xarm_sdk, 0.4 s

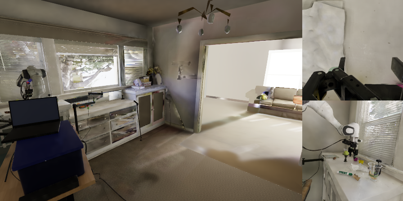R 540 150 82, 4 9 -100, -34 94 7, 76. Camera -2048 -81 601, 79 -56 -25, -58 -82 0
arm.set_servo_cartesian([540.1, 150.1, 82.3, 176.1, 3.9, -160.2])
arm.set_gripper_position(733)

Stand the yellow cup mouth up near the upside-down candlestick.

arm.set_servo_cartesian([611.1, 163.9, 84.8, 178.3, 7.7, -152.6])
arm.set_gripper_position(735)
